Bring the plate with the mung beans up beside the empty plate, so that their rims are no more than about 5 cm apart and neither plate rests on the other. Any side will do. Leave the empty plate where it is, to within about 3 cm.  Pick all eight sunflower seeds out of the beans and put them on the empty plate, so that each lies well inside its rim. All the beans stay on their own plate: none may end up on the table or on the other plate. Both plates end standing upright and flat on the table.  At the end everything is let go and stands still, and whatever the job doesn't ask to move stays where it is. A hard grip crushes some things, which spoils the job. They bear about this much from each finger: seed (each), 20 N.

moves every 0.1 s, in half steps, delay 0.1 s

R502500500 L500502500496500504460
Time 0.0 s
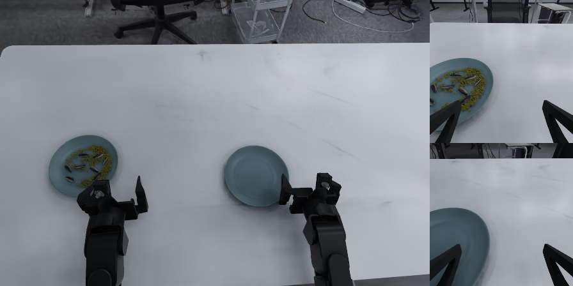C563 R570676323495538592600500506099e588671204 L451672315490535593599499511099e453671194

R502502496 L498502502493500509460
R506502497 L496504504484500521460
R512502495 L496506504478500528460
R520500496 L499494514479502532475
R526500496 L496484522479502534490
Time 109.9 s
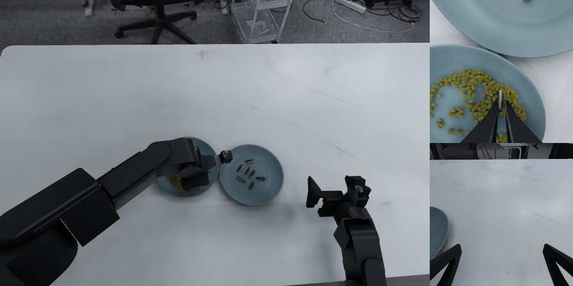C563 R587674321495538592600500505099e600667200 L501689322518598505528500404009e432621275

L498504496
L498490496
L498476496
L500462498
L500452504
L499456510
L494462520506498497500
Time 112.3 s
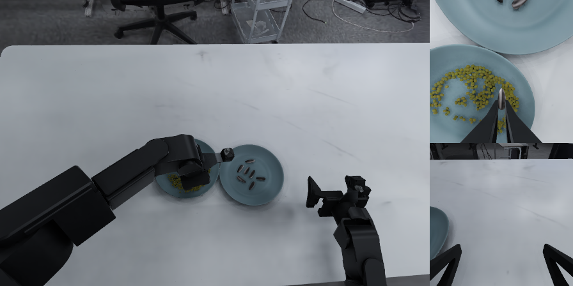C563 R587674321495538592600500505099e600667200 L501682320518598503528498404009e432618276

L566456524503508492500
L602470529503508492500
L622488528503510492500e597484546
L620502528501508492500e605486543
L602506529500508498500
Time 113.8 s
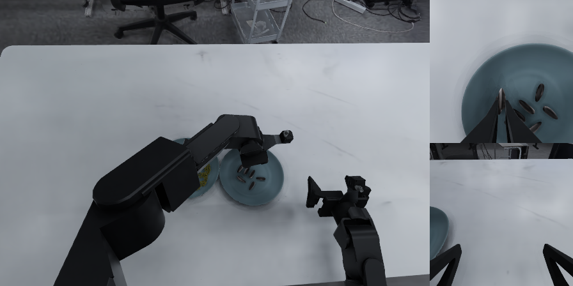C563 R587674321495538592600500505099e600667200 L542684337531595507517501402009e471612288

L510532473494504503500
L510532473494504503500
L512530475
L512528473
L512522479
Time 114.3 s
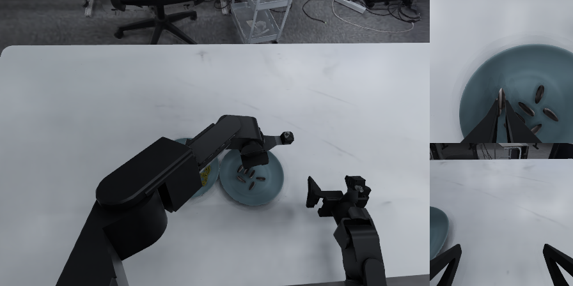C563 R587674321495538592600500505099e600667200 L542685336530595506516501401009e472612288

L506522480
L501522482
L501520484
L501516488
L500508494
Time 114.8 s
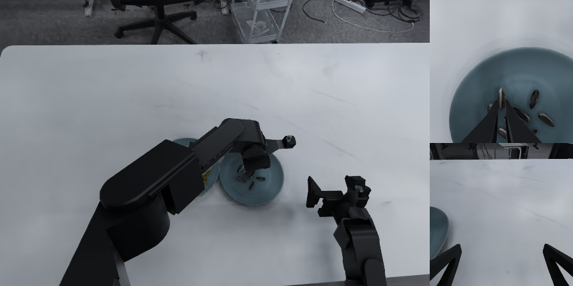C563 R587674321495538592600500505099e600667200 L543687334530595504515500401009e473613287

hold
hold
hold
L500498498500500500515
L500496500500500500515
L500480500500500498509
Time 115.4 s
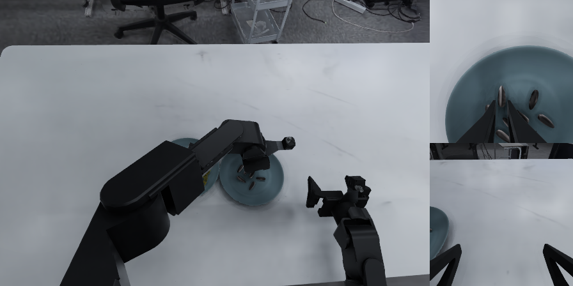C563 R587674321495538592600500505099e600667200 L543687334530595504515499401021e472614287

L498464502
L484426503500500496528
L455396514502498496528
L417386533506498497517
L402384542510498497500
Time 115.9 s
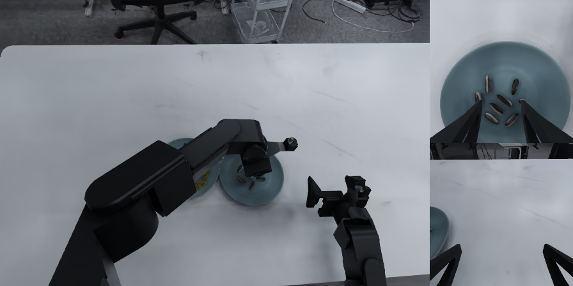C563 R587674321495538592600500505099e600667200 L537680328528596498515493401049e464613287

L424390550514498497500
L450398550514498495500
L477420540512500497500
L491434535512500497500
L493438538512500497500
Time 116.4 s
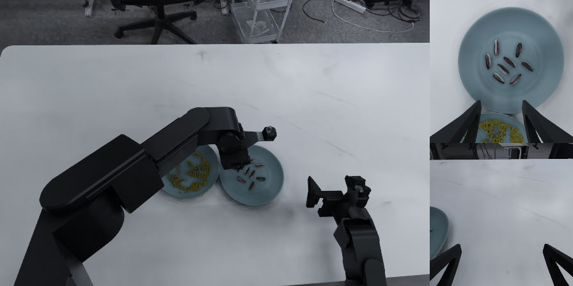C563 R587674321495538592600500505099e600667200 L527672330529596499515494401050e452611286

L491440539512498497500
L491440539512498499500
L491440539512498499500
L491450533510498497500
L493476517
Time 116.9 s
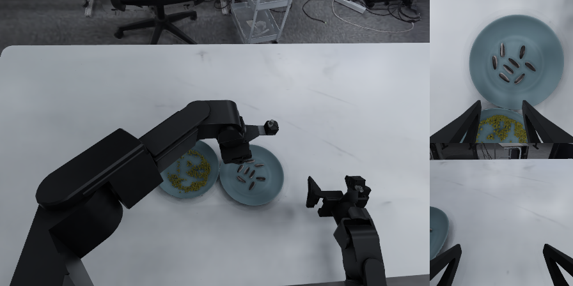C563 R587674321495538592600500505099e600667200 L526665334530595503515499401050e452608287

L494496503
hold
hold
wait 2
L488502501500500502465
L474504500500500502465
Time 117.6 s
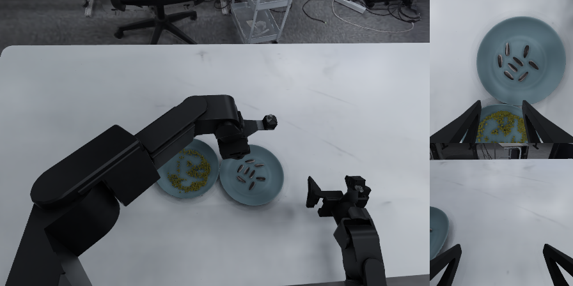C563 R587674321495538592600500505099e600667200 L526665335530595504515499401037e449607287

L442514499500500504478
L416524499500498506500
L400532498499498510500
L400538494497500510500
L405544488495500508500
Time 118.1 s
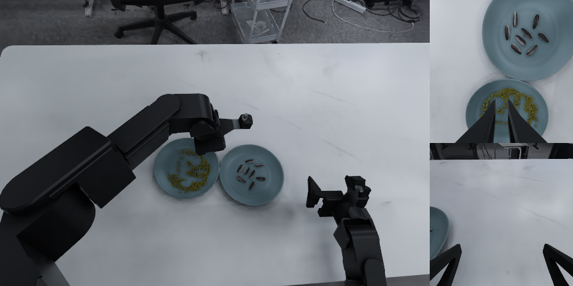C563 R587674321495538592600500505099e600667200 L507667336526596505516500401014e439606284

L403548486495500510500
L397554483495498512500
L397560481495498512500
L419572479493498509500
L442584479491498507500
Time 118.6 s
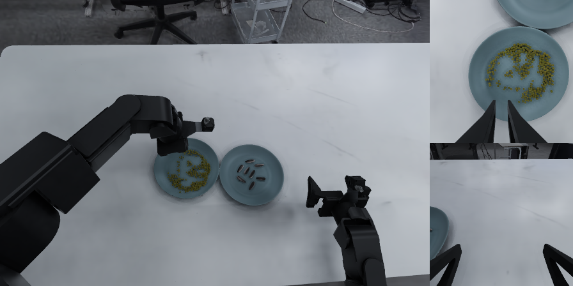C563 R587674321495538592600500505099e600667200 L485671337520598507515504401014e429604279

L474588478490500505500
L492590473488498505500
L505586468488498503500
L519584461488502501500
L519574459488504501500
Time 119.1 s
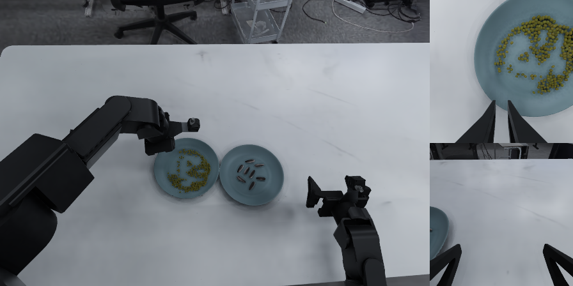C563 R587674321495538592600500505099e600667200 L481677340519598509517506402014e428605279

L511566459488502503500
L507562460488502503500
L509560459488502501500
L509560461488502501500e511542491
L511560459488502501500
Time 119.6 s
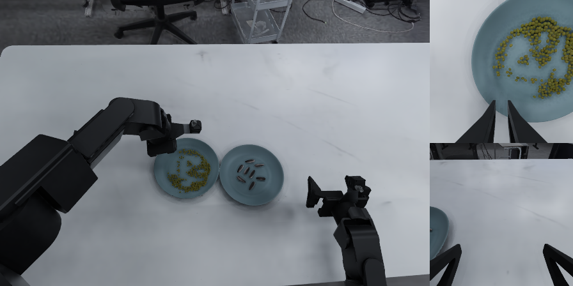C563 R587674321495538592600500505099e600667200 L480680339517598507515504401014e429607279

L515546469490500497500
L509514489
hold
hold
hold
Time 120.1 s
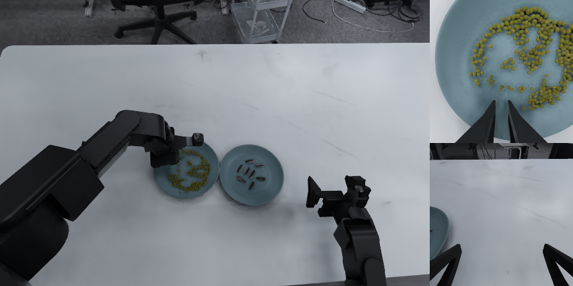C563 R587674321495538592600500505099e600667200 L482686334518598503515500401014e430611278

hold
hold
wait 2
L498508498
L498514496
L500520496
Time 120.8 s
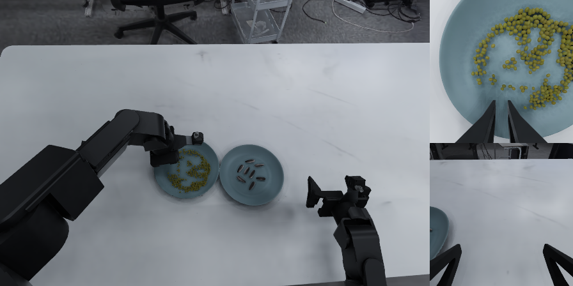C563 R587674321495538592600500505099e600667200 L482686335518598504515501401014e431611278

L500524494
L503526492
L501524490
L501520490
L499516490
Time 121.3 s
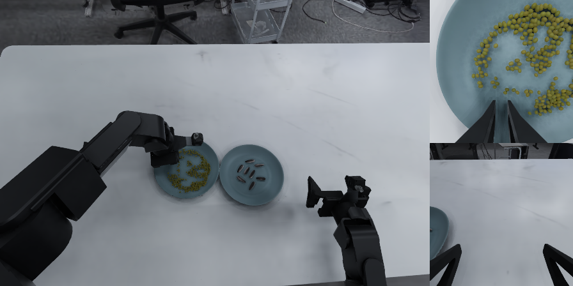C563 R587674321495538592600500505099e600667200 L482689336518598504516501401014e432612279

L501514490
L501512490
L501512490
L501512490
L501508492
L500506494
L500504496
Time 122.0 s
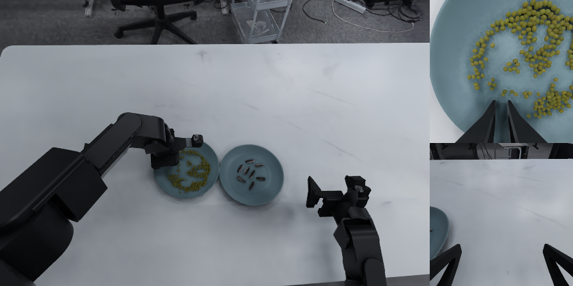C563 R587674321495538592600500505099e600667200 L482690335518598503516500401014e432612278

L500504496
L500504496
L500504496
L500504496
L498504496
L498504496
L498504498
L498504498
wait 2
L496502498
L494502498
L482502499
L472502500
L466502501
L458502503
L457502504
L453502506500496506500
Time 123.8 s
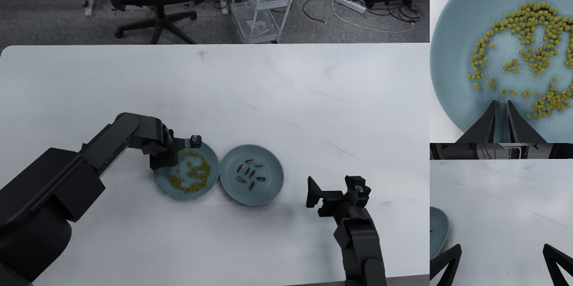C563 R587674321495538592600500505099e600667200 L482690334522597503513500401014e431612278

L455502506499496508500
L455502506499494508500
L455498506499494508500
L455494506499494508500
L455484506499494508500
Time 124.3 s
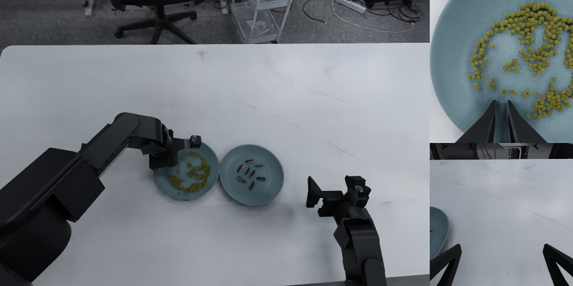C563 R587674321495538592600500505099e600667200 L482690334522598502513500401014e431612278

L457476508500496506500
L461472511502496504500
L470470518504496502500
L476470520506496502500
L478472522506496502500
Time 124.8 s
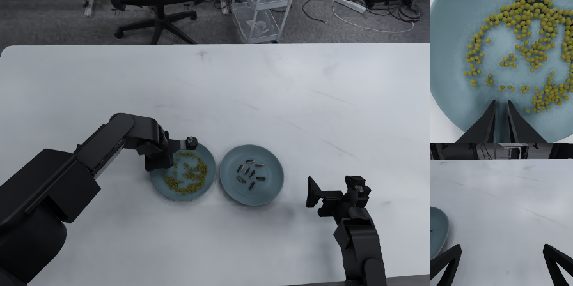C563 R587674321495538592600500505099e600667200 L478690332519598500514497401014e429612277

L478472520506496500500
L480472522506496500500
L480472522506496500500
L484474521506498500500
L491476517
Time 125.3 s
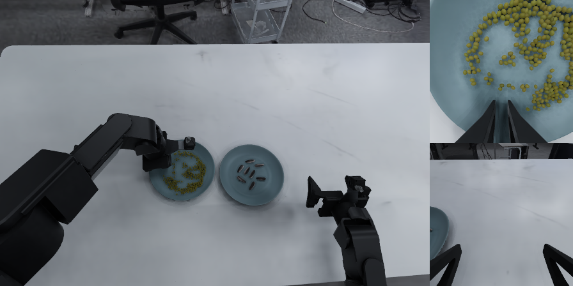C563 R587674321495538592600500505099e600667200 L477689332519598500515497401014e428612277

L493478517
L497478518
L501480518
L503482514
L503490508
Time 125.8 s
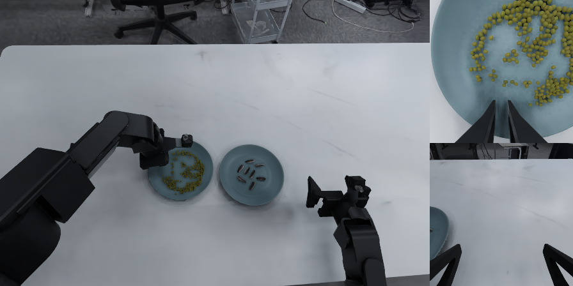C563 R587674321495538592600500505099e600667200 L475687334518598502515499401014e427610277

L506496502
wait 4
L502488500
L502476500
L508444499500500498536
L504420498500498498536
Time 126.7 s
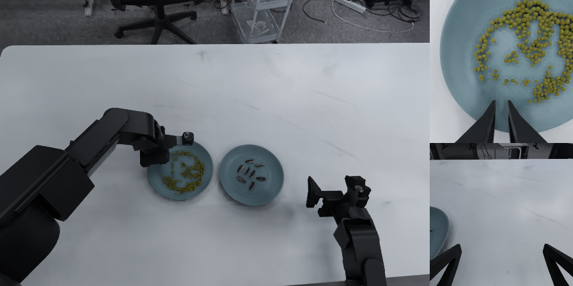C563 R587674321495538592600500505099e600667200 L477683333517598500515498401027e426608277

L506408499504500498523
L512408497504502498505
L517434493
L512456497
L502480496
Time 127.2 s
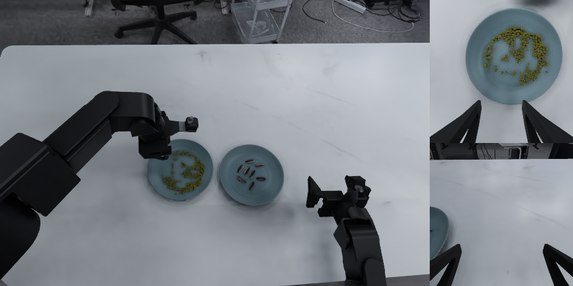C563 R587674321495538592600500505099e600667200 L479665333517598501515499401050e423602277

L496492498
L494496500
L496496500
L498496500
L498496500
hold
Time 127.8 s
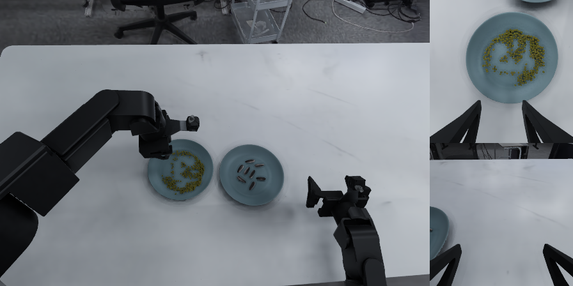C563 R587674321495538592600500505099e600667200 L479665333518598502514499401050e422601277

hold
hold
hold
hold
hold
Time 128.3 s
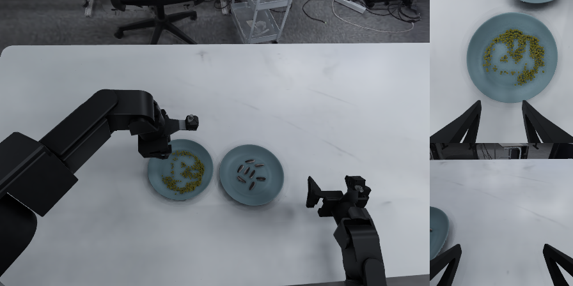C563 R587674321495538592600500505099e600667200 L479664333518598502515499401050e422601276

hold
hold
hold
hold
hold
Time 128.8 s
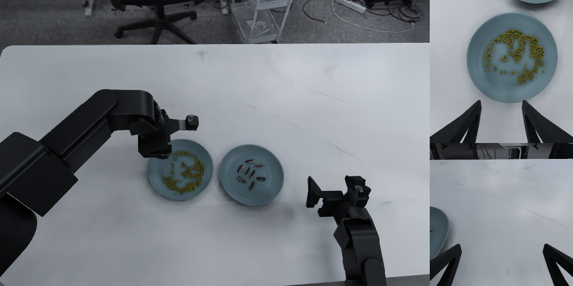C563 R587674321495538592600500505099e600667200 L479664333518598502515499401050e422601276

hold
hold
hold
hold
hold
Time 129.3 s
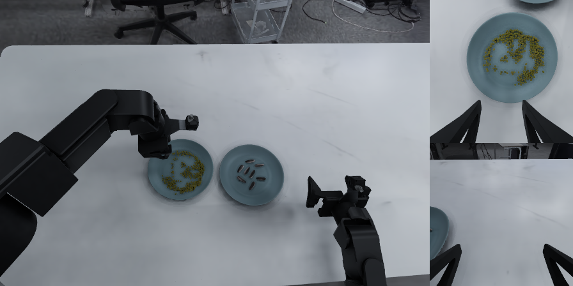C563 R587674321495538592600500505099e600667200 L479664333518598502515499401050e422601276

done
